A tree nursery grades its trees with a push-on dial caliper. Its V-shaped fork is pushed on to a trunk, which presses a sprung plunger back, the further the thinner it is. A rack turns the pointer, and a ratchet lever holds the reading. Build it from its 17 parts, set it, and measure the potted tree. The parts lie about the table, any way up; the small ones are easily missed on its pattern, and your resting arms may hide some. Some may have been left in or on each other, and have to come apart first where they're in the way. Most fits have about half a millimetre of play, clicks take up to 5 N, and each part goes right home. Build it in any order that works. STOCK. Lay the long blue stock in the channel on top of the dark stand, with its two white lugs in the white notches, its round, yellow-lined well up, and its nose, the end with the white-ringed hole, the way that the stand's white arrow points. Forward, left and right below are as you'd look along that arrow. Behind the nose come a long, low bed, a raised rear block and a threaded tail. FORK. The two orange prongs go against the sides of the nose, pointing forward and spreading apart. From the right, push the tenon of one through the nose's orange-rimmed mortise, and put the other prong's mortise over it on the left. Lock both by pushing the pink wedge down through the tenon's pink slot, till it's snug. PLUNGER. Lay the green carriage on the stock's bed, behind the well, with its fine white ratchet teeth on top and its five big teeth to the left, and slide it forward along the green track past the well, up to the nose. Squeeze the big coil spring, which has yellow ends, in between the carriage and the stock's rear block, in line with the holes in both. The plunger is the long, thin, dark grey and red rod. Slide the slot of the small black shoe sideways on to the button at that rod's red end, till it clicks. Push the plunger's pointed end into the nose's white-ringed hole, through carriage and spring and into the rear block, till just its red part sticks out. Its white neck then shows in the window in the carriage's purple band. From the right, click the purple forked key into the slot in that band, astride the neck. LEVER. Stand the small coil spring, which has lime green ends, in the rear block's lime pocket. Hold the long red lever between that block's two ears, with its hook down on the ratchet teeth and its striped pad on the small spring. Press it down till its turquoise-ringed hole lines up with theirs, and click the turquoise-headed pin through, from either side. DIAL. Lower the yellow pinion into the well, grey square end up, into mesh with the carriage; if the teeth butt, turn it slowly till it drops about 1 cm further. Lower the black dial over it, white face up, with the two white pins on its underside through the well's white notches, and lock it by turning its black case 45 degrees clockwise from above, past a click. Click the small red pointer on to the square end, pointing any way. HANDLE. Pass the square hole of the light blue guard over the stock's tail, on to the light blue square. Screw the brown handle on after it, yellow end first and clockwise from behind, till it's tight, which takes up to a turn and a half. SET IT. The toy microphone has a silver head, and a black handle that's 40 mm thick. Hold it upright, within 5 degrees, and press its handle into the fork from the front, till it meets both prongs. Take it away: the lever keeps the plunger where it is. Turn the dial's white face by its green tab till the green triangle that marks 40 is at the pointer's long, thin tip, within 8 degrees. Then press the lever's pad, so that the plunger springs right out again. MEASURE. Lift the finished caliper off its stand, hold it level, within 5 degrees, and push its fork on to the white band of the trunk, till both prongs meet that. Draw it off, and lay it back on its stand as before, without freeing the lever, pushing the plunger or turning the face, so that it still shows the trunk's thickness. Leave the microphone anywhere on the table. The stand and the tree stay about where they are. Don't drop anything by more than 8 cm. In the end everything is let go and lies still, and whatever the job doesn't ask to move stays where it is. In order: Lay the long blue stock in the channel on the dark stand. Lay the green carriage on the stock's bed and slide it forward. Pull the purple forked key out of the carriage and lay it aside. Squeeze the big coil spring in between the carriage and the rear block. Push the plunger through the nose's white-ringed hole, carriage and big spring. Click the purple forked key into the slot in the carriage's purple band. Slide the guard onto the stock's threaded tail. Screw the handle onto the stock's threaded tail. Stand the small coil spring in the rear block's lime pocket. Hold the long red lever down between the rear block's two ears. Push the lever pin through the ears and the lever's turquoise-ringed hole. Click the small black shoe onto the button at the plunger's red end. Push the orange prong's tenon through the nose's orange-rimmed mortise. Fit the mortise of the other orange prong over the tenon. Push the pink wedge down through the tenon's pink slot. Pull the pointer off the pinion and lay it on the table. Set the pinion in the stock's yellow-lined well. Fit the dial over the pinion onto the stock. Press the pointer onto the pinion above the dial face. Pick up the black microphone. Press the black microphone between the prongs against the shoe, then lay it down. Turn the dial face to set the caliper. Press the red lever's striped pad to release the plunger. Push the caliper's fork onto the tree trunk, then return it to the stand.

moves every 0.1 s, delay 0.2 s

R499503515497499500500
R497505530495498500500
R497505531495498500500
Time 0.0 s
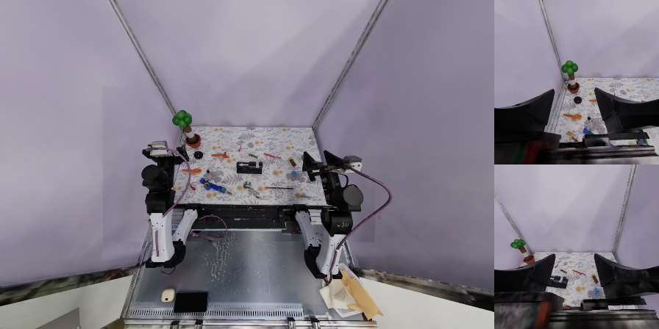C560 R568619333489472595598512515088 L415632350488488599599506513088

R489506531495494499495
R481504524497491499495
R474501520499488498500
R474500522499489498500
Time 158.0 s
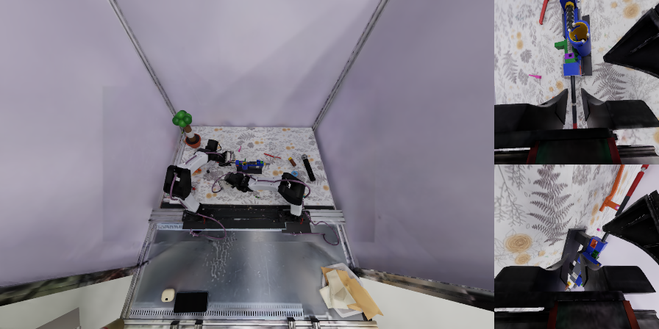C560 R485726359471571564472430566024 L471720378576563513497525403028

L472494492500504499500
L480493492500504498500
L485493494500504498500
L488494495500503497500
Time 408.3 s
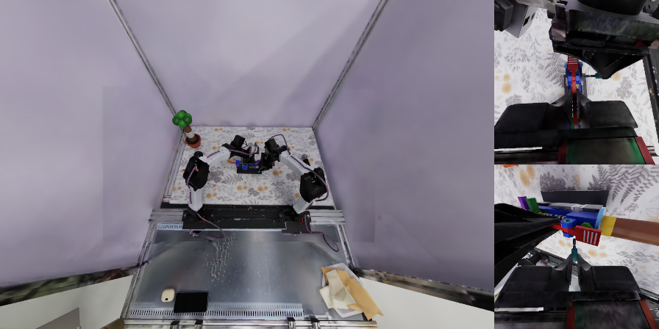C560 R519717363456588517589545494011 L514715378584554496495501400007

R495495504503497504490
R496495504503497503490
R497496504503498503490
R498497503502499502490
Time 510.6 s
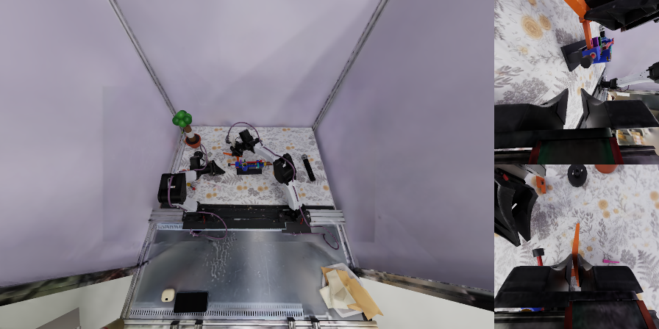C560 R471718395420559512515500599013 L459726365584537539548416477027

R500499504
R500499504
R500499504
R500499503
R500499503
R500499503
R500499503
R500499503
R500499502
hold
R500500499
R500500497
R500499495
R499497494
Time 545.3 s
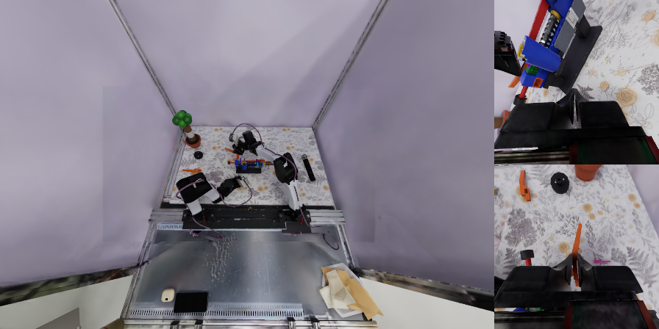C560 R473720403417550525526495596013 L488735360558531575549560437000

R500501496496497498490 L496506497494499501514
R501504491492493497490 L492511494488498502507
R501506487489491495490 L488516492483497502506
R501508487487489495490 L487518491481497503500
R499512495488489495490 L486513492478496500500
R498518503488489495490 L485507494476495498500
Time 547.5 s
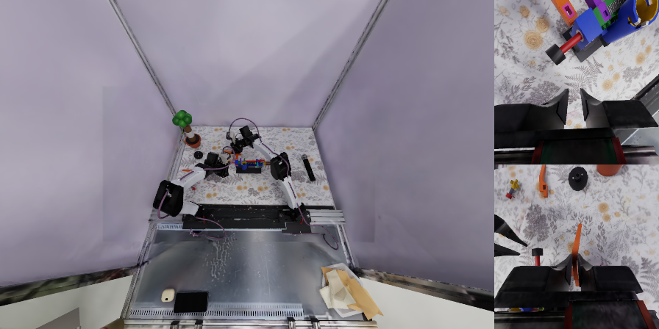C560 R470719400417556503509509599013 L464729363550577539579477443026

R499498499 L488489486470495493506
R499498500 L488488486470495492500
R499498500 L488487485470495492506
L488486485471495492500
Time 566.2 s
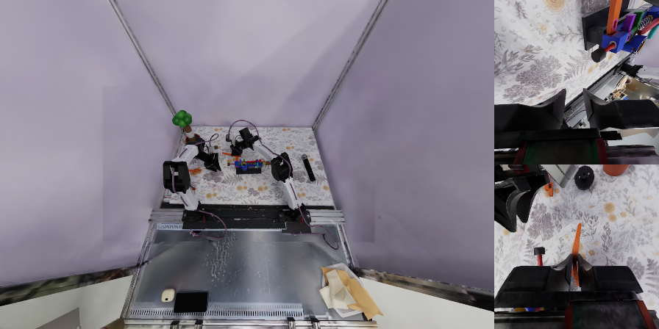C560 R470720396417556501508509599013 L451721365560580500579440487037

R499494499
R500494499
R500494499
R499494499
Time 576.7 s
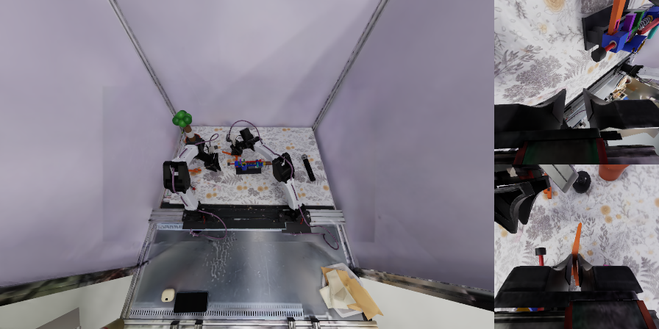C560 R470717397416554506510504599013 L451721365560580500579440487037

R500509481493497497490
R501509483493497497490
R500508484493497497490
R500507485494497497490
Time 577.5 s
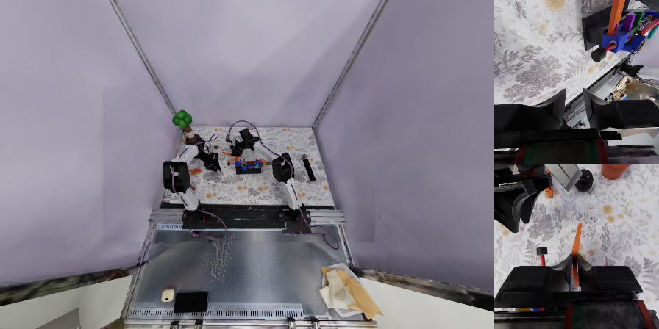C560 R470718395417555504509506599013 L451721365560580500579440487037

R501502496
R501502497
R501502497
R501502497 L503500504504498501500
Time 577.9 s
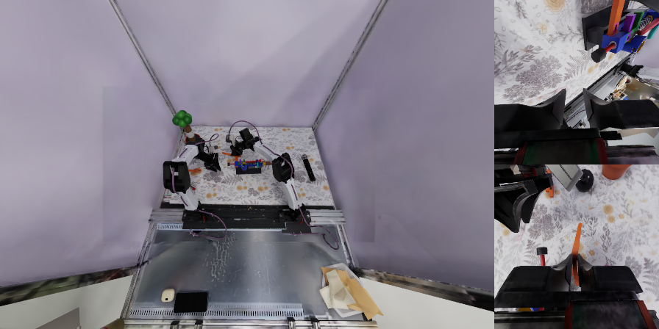C560 R470718395417555504508506599013 L451721365560580500579440487037

R501502497 L505500509508496503500
R501502497 L507500513512495504500
R501502497 L508498516515494505500
R501502497 L513496514520494506495
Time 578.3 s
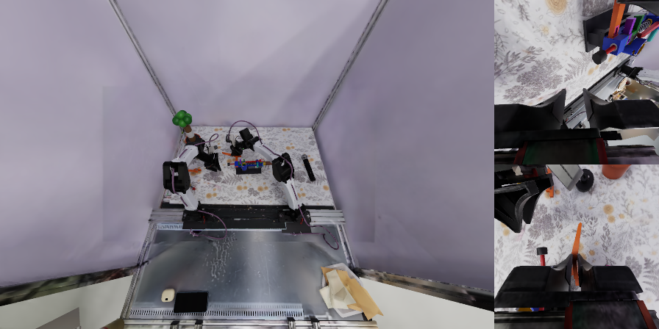C560 R470718395417556503508506599013 L451722366559580503580441488037

R501501498 L516495512523492507495
R501501498 L518494510526491508492
L519491513528490508495
L518490517529489508492
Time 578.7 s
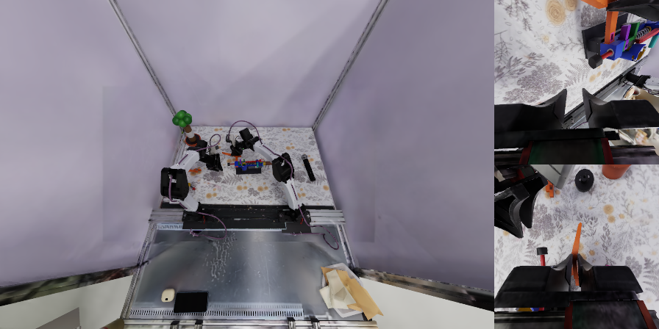C560 R470718395417556503508506599013 L455722366554582518584448483032

L517491518529489508495
L516490519529488508492
L516489520530487507495
L516486520531487506492
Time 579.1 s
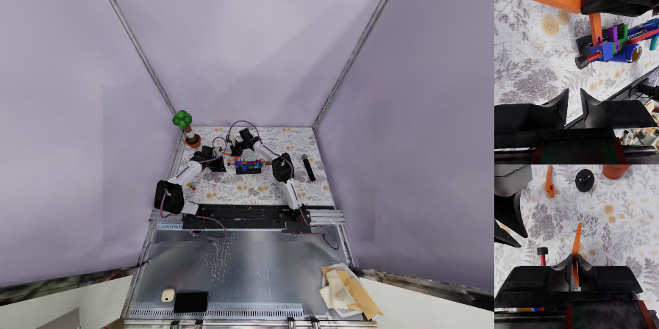C560 R470718395417555503508506599013 L461721364546580539589460477024

L516484520532487506495
L516481520532487505492
L517479520533486504495
L516477520533486503494
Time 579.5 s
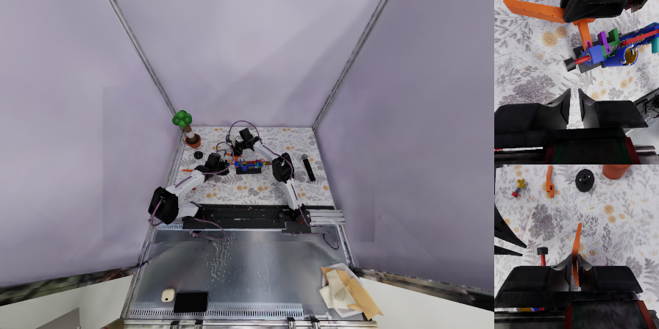C560 R470718395417555503508506599013 L467721364537572559593474473016

L516475519533486502500
L514475517533486502500
L514476515532487501500
L513484512526489502493
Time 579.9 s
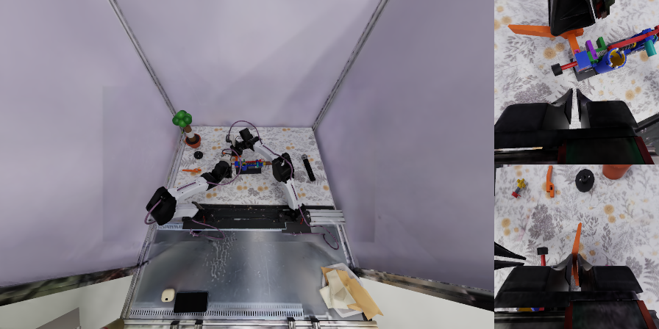C560 R470718394417555503508506599013 L473720364530557577595487472008

L511489511521491503493
L507489510516493502500
L505490511512495501500
L505492512509497500500
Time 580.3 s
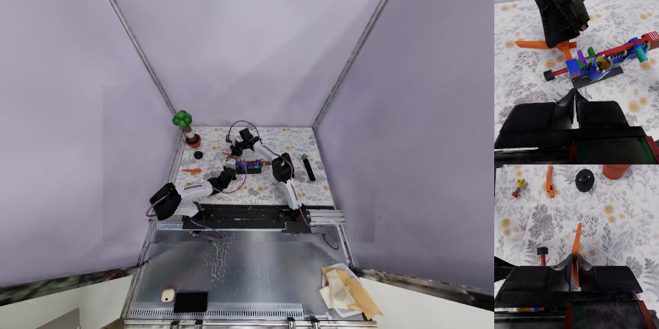C560 R470718394417555503508506599013 L479720365524542587597496475000

L505494511506498500500
L503494511505498500500
L501491513505497499500
L501489516506497499500
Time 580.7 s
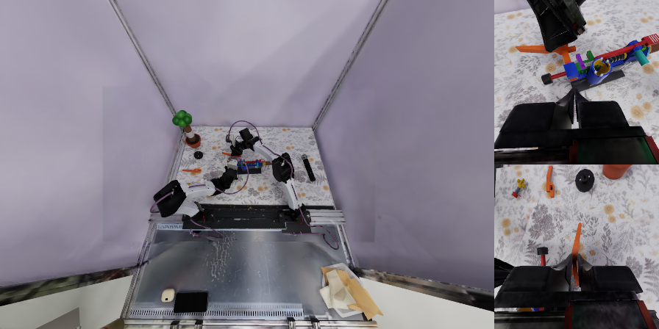C560 R470718394417555503508507599013 L480720367523539589597499476000

L502489517505497499500
L503487516505498498500
L505485514506498497500
L507483512506499497500
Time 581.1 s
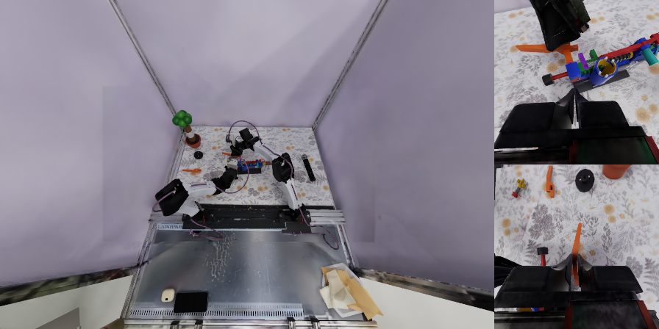C560 R470718394417555503508507599013 L479722368521540589597501477000

L507484510506499497500
L507484509506499497500
L506484509505499497500
L506484509505499497500
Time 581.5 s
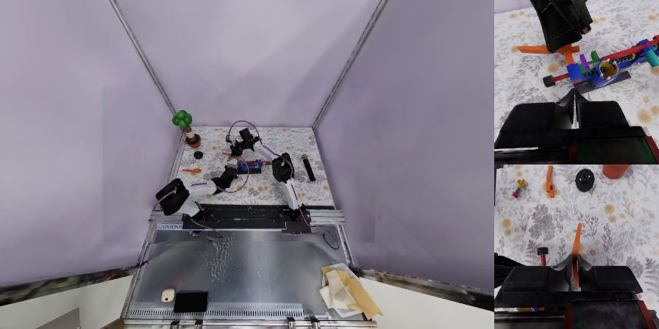C560 R470718394417555503508507599013 L479722369521539590597501477000

L505486508505499498500
L503491506504499498500
L500496503
L498499502
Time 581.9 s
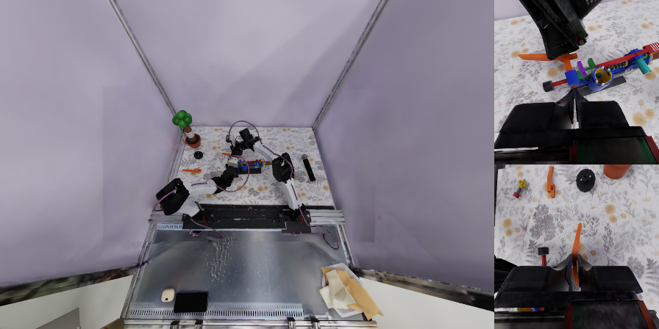C560 R469718394417555502508508599013 L481719371522536591597499477000

L498500501
L498501500
L498501500
L499501499
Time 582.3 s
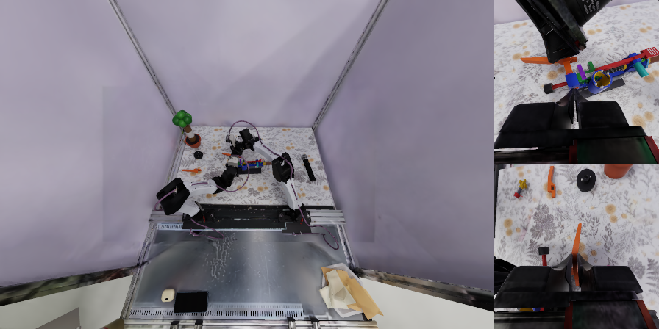C560 R469718394417555502508508599013 L481718372521534592597499478000

L499502499
hold
L499502499
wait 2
R499500500 L499501500
R498500498 L500501501
R498500497 L499501502
R499500496501499500490 L500502502
R499500495 L501501501
R499500494 L502501500
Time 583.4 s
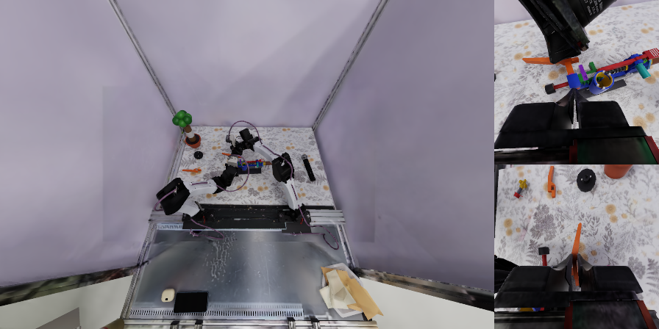C560 R470718394417555502508508599013 L480718372520534592598499479000

R499500493 L502501500
R499500492 L503501500
R499501491 L503501500
R499501490 L502501500
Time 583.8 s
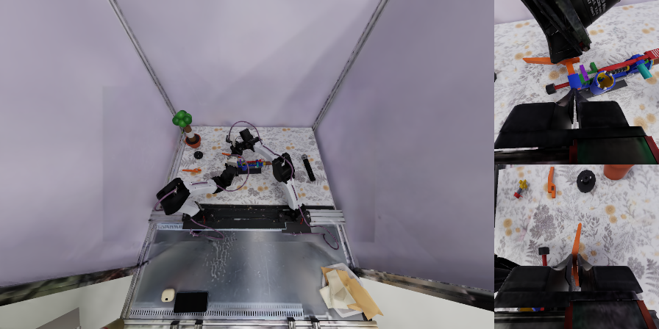C560 R470718394416554502507507599013 L480718372520534592598499479000

R499501490 L502499500
R499501489 L502498500
R499502488 L501498501
R499501487498499498490 L501498501
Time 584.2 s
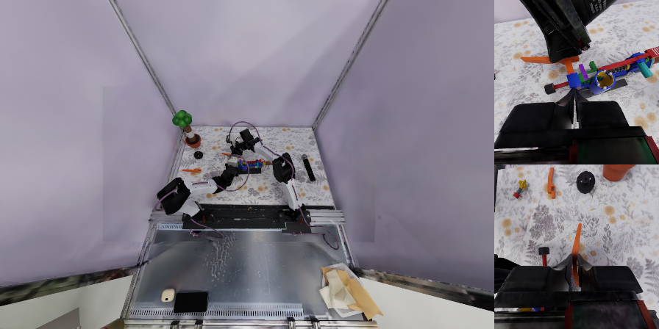C560 R470718394416554503508506600013 L480718372521535592598499478000

R499502486498498498490 L501498501
R499502485497498498490
R499502484497498498490
R499502483497498498490
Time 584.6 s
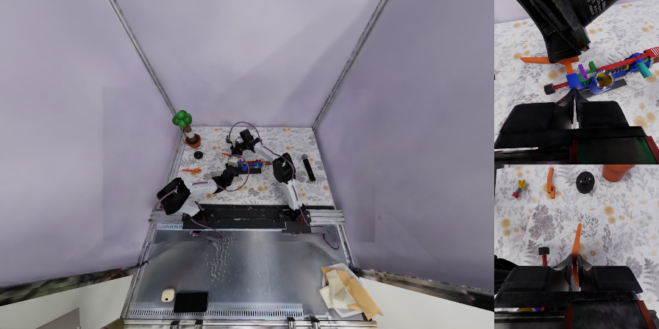C560 R470718393416554504508505600013 L480718372521534591597499478000

R499502482497498498490
R499502482497498498490
R499503481496498498490
R499503481496498498490
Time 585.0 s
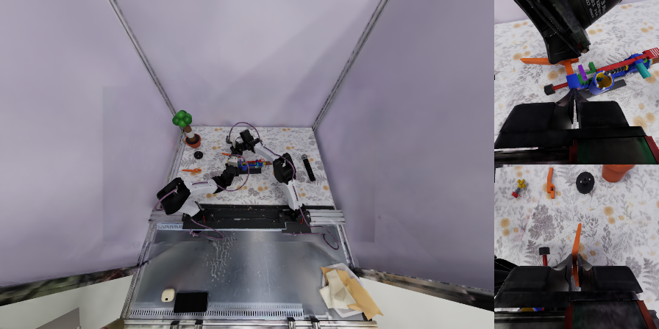C560 R470718393416554505508503600013 L481718372521534592597499478000

R499503481495497498490
R499503481495497497490
R499503481494497497490
R499503481494497498490
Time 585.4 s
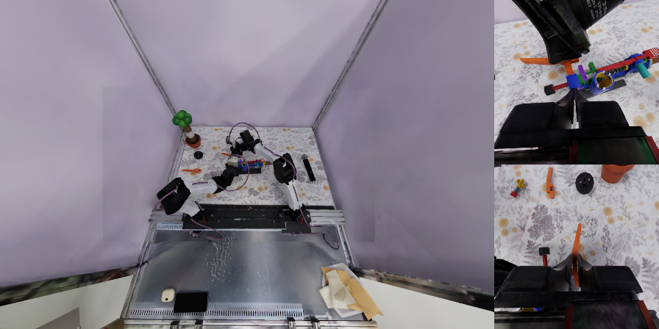C560 R470718393416554506509502600013 L481718372521534592597499478000

R499503481494497498490
R499503481494497498490
R499503482494497498490
R499503482494497498490
R499503483495497498490
R499502483495498498490
R500502485495498498490
R500502486495498498490
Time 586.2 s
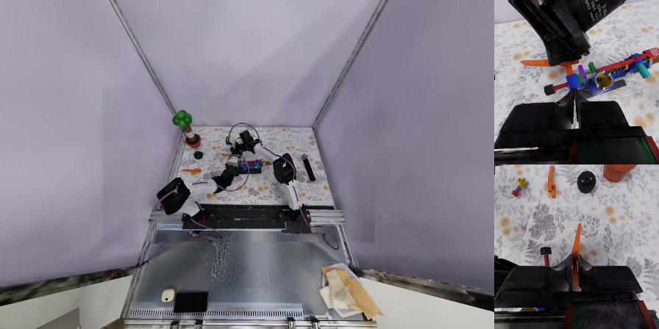C560 R469718392416554505508503600013 L481718372521534592597499478000

R500502486495498498490
R500502486495498498490
R500502486495498498490
R500502486495498498490
R500502486495498498490
R500502486495498498490
R500502486495498498490
R500502486495498498490
R500502486495498498490
R501503486493498498490
R502503486492498498490
R502504486491498498490
R501504486490497498490
R501504487489497499490
R501505488489497499490
R500505487489497500490
R499505486490497500490
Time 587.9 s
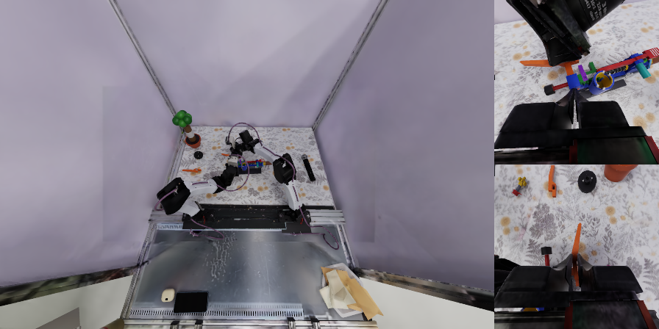C560 R469718392417555505507503600013 L481718372521534592597499478000

R499505485490497500490
R499504484490497500490
R499505483490497500490
R499505482490497500490
R499505481490497500490
R500505479490497500490
R500505479490497500490
R500505479490497500490
R500505479489497500490
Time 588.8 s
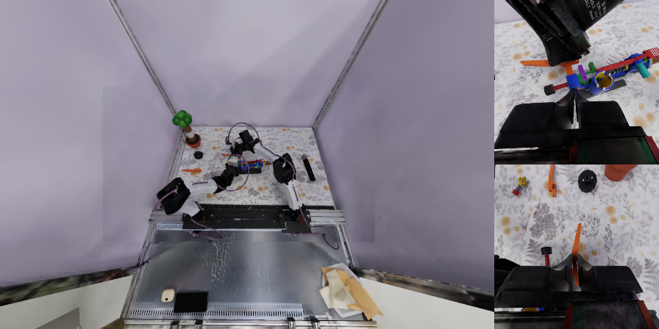C560 R469718392417555504507503600013 L481718372521534591597499478000

R500505479489497500490
R500505479489497500490
R500505479489497500490
R500505479489497500490
R500505479489497500490
R500505479489497500490
R500505479489497500490
R500505479489497500490
R500505479489497500490
R500505479489497500490
R500500500500500500490
hold
hold
hold
hold
R500500500
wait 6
R501500500
R502501500498500500490
R502502500
R502502500496500500490
R502502501496500500490
R502503501495500500490
R501503501494500500490
R501503501494499500490
R501504501493499500490
R501504502494499500490
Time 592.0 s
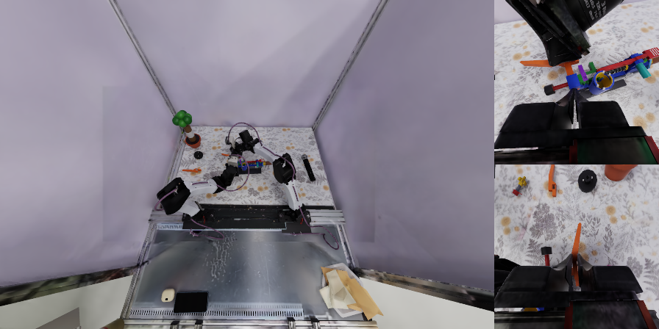C560 R469718392417556504507503600013 L481718372521534591597499478000

R500503500494499501490
R499503499495499501490
R499503499496499502490
R499503499496499502490
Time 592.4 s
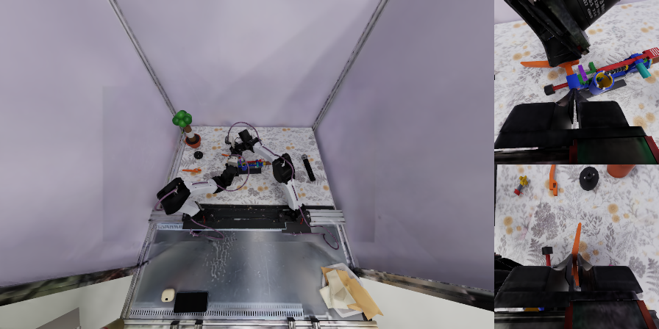C560 R469718391418557502507506600013 L481718372521534591597499478000

R499503498496499502490
R499503497495499502490
R499504496495499501490
R499504495495499501490
R499504495495499501490
R499504494495499501490
R499504493495499501490
R499504492494499501490
R499505491494499501490
R499505490494499501490
R499505489494499501490
R500504490495499501490
R500502495497500501490
R500502495496500501490
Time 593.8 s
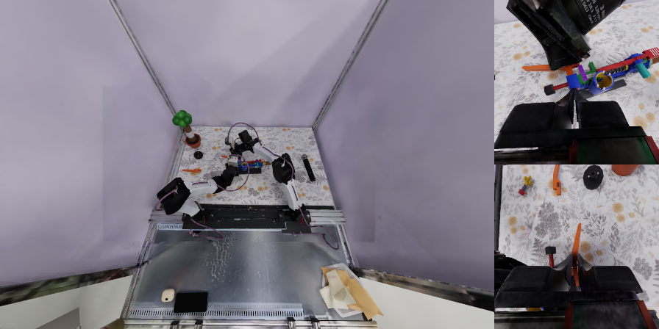C560 R469719389418557500506509599013 L481718372521534591597499478000

R500502496497500500490
R500502496497500500490
R500502496497500500490
R500502497497500500490
R500502497
R500502497
R500502497
R500502497
R500502497
R500502497
R500502497
R500501498499500500490
R500501500
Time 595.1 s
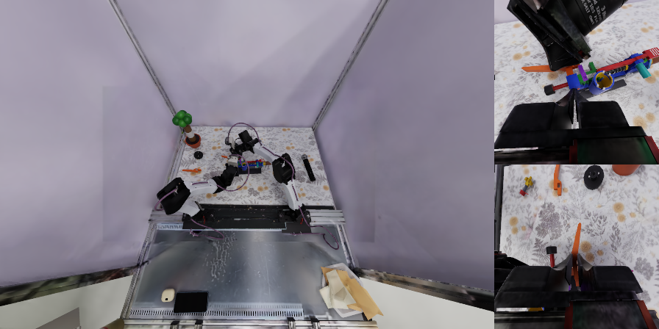C560 R469719389417556499506510599013 L481718372521534592597499478000

R500501499500500500514
R501501499500500500511
R505497499499500499510
R508490504
R511485504503499500500
R515480504503499500500
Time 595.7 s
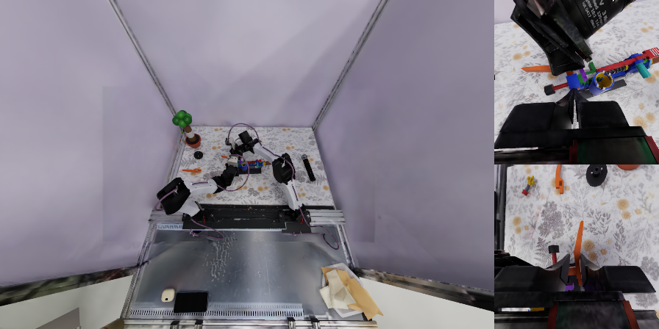C560 R470720387418557497506513599024 L481718372521534592597499478000

R515470511507500502500
R515463515511500503500
R510465515512500504500
R505467516513500504500
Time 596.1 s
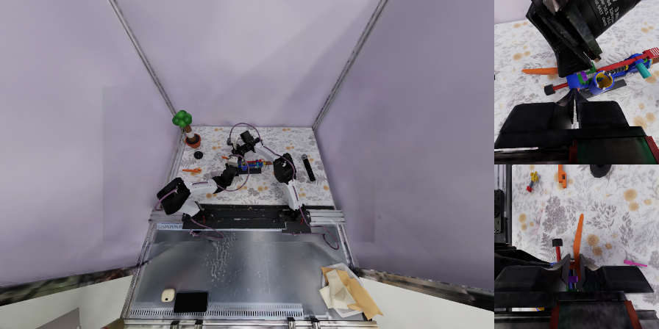C560 R474720385419559493507521598023 L481718372521534592597499478000

R500471517514499504500
R500471517514499504500
R500471517514499504500
R500471517514499504500
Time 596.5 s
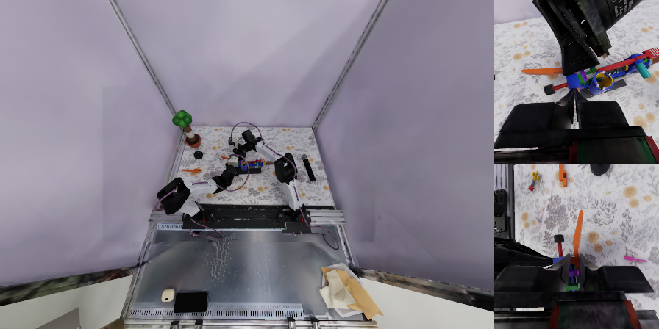C560 R476719385420559493507522597023 L481718372521534592598499478000

R499472516513500504500
R498473515512500505500
R496477514511501505500
R495483513509501505500
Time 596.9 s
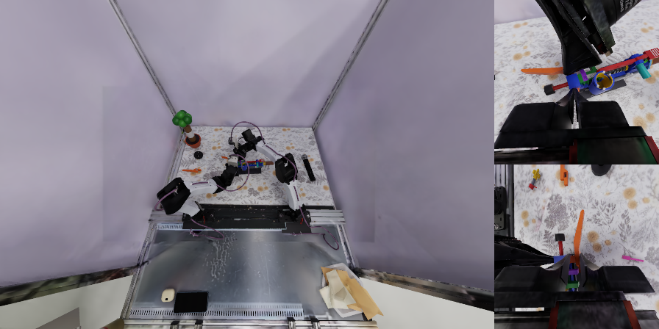C560 R477717385420560493506519598023 L481718372521534592598499478000

R493491515507501504500
R493502515506501503500
R493508514504501502500
R495513511
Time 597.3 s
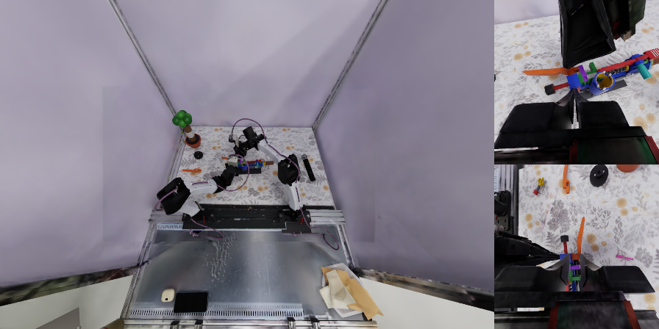C560 R477709385419558496505514599024 L480718373521534592598499478000

R496514509
R498514507
R500513504
R501509502
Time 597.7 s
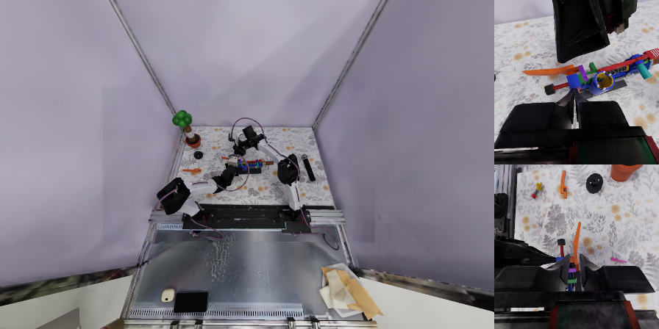C560 R475708387417556498505511599024 L480718373521534592598499478000

R502505500
R502502500
R502502499
R502502499
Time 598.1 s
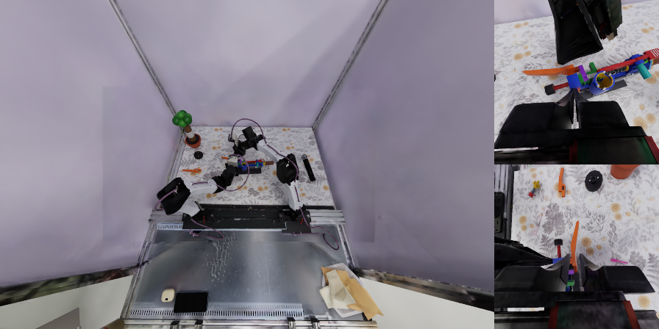C560 R475711388417556498505511599024 L480718373521534592598499478000

R502502499
R502501499
R502501499
hold
hold
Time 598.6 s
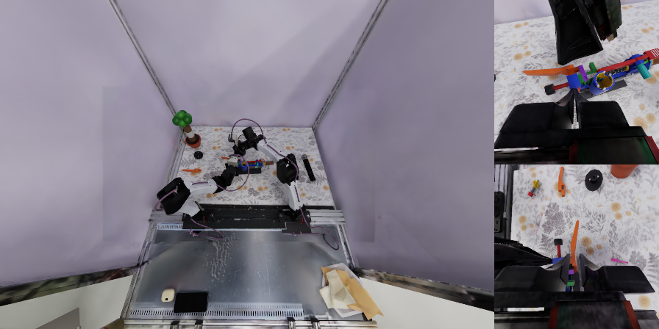C560 R475711388417556498505511599024 L480718373521534592598499478000

hold
hold
R514494497500498500500 L500499490498502502500
R527490494499497500500 L500497481497504503500
R539485493499497500500 L500496481497508503514
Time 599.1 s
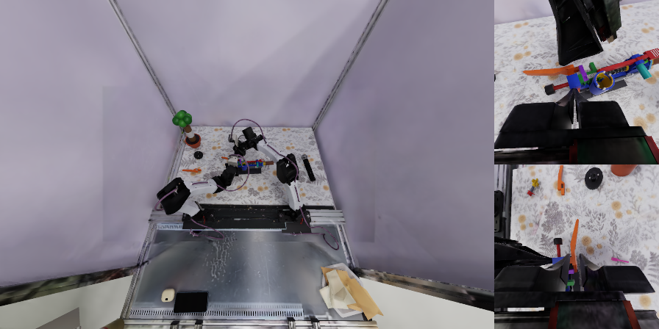C560 R475712388418557498506511599024 L480718373521534592598499478000

R545474492501496501500 L503493484498511502509
R533466490503495503500 L501498490498510502508
R531463488503494505500 L501504491497511504500
R531467485502493505500 L501506491497512505500
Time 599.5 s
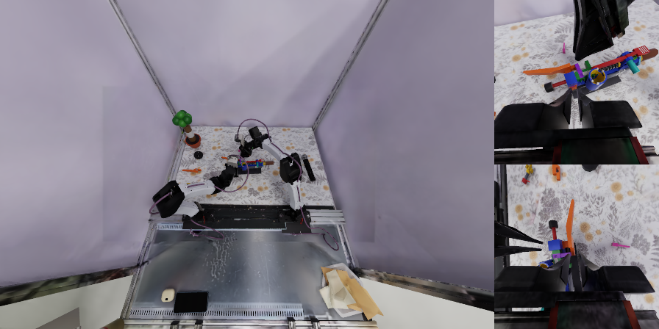C560 R488713390420560499509514599024 L482715369526535590596499472010

R527475485500493504500 L499504492498511504500
R531474490501496504500 L498503493498514505509
R532471494502497504500 L497504495498516505509
R532467495503498505500 L496505495498518506507
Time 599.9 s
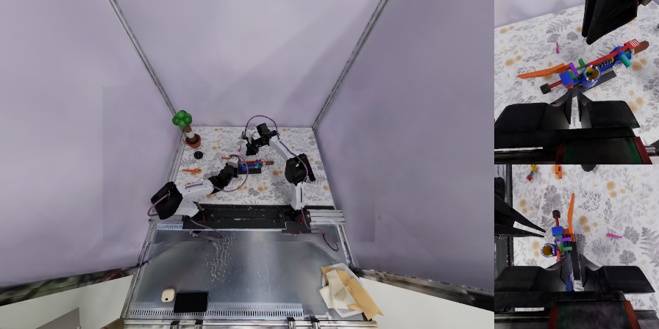C560 R498707390420560499508513599024 L483714368535537586593500463010

R521469494503497505500 L497506496497522506509
R508473492503496505500 L498506495496525507509
R497477490503494505500 L498505496496528507515
R492477491504494505500 L501502496496530507509
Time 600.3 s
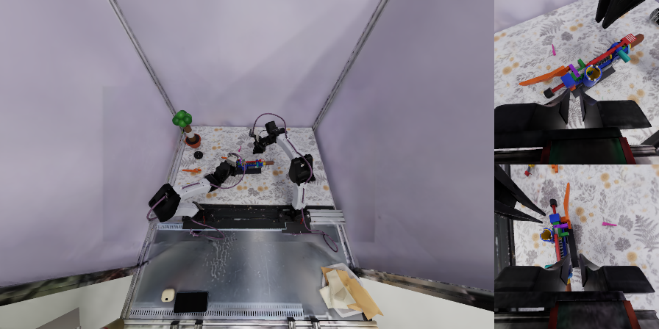C560 R509704391420560501512513598024 L481714370545540580587502451022

R491477492504495505500 L505496497497532505515
R491477493504495506500 L506496498497532505510
R492479494504496505500 L505501496496532506515
R494484494503497504500 L504505494495532506509
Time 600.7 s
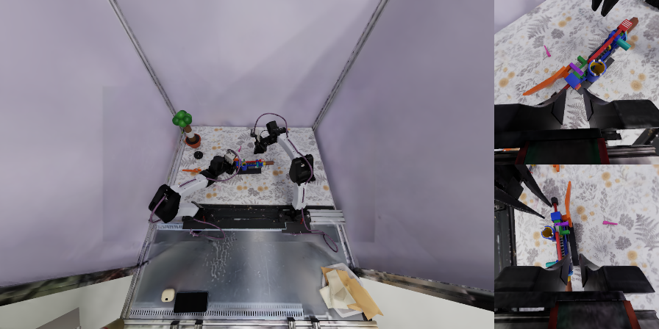C560 R510703390420559500510513599024 L479714372559546567574503433039

R496491496501498502500 L503505492495532506515
R498498498 L502504491495532505510
R500504501 L501504490494532505515
R501506501 L501505488494532505509
